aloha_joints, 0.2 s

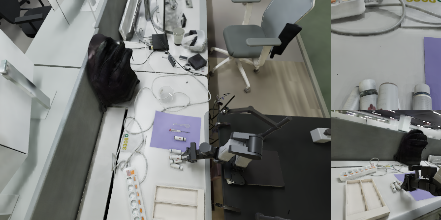R joints -14 99 9 63 -16 -7, 316 -36 36, 90 6 -43, 6 -100 -1, 20. Camera 415 208 1155, 2 -45 -89, -100 -6 0
[-0.243, 1.724, 0.155, 1.105, -0.280, -0.124, 0.27]

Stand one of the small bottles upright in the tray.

[-0.230, 1.411, 0.228, 0.700, -0.282, -0.088, 0.00]
